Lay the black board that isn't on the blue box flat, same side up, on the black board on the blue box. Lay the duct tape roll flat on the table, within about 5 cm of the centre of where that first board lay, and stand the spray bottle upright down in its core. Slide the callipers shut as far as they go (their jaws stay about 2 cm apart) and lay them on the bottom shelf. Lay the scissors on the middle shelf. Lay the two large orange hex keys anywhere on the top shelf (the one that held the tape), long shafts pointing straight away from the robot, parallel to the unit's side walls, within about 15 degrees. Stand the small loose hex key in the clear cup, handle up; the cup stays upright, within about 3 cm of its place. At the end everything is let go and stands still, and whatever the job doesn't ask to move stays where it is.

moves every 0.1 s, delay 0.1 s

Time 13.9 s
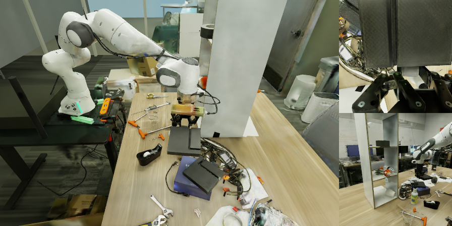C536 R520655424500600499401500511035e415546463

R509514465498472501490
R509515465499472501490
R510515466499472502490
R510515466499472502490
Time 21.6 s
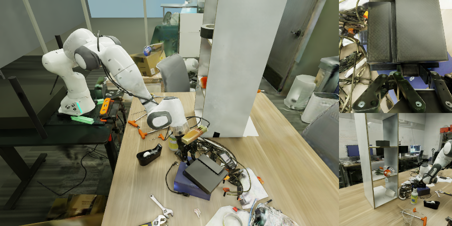C536 R529690399532589468427502432035e422568454

R501501500500500500523
R500502500500500501517
R499503501500500501508
R499504501
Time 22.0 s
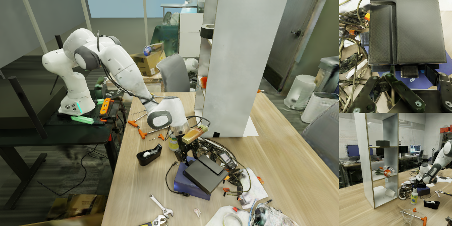C536 R530689399533589468427502432057e422568454

R499504501
R499504501
R499504501
R499503500
R499502500
hold
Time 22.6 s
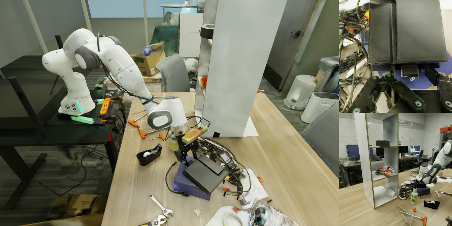C536 R529690400532589468427502432058e422568454

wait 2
R496478505501501500500
R491456512501502500500
R485438524503508501500
R476427536506514503500
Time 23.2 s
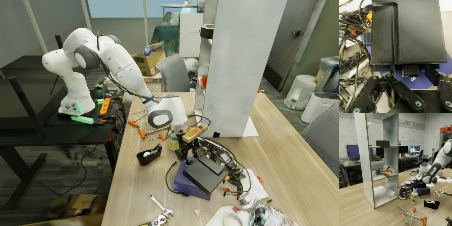C536 R531685401533589467426502432058e421564455

R474443533506513503500
R470446540508517504500
R467450544510521504500
R466448549512525504500
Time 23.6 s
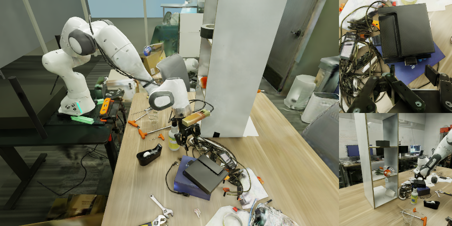C536 R528668409526591468418503443058e417550461

R468443552512527503500
R469439553512527503500
R470438552512528503500
R472439549511528503500
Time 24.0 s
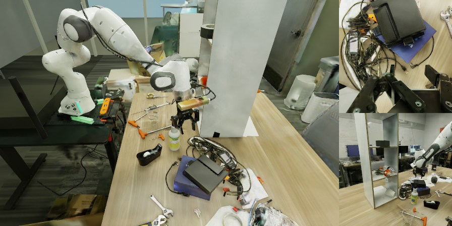C536 R523652423515596474406506466058e411538467

R474441547511528502500
R477442545511528501500
R480443544511528501500
R484443542511528501500
